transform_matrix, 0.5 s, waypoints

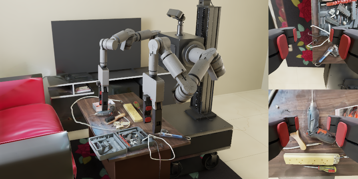R 534 -105 80, 5 3 -100, -7 -100 -3, 98. L 384 426 157, 1 0 -100, -3 -100 0, 106. Camera 936 1683 870, -32 -88 -34, -94 34 0
right matrix: 0.996 -0.068 0.051 0.534 -0.069 -0.997 0.029 -0.105 0.049 -0.032 -0.998 0.080; gripper: 0.098
left matrix: 1.000 -0.030 0.009 0.384 -0.030 -1.000 -0.001 0.426 0.009 0.000 -1.000 0.157; gripper: 0.106

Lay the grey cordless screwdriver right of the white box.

right matrix: 0.997 -0.065 0.049 0.534 -0.067 -0.997 0.028 -0.103 0.047 -0.032 -0.998 0.050; gripper: 0.076
